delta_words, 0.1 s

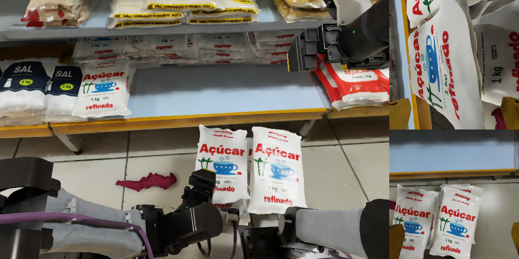R 243 294 339, -4 89 46, 100 1 6, 92. L 41 569 184, 46 56 69, -8 80 -60, 76. Camera 603, 1 84 54, 100 -1 0

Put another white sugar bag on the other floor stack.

R right 0 tipaway 0 open 1 L left 11 down 5 near 30 tipnear 6 tipleft 1 open 1
